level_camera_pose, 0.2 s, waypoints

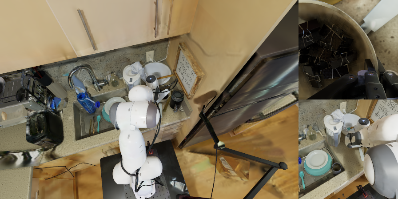R 67 1081 653, 16 98 15, -72 22 -65, 6. Camera 1309, 0 86 51, 100 0 0
R517770413516598515428522435006

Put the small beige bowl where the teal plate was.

R514764409517597515427523435000
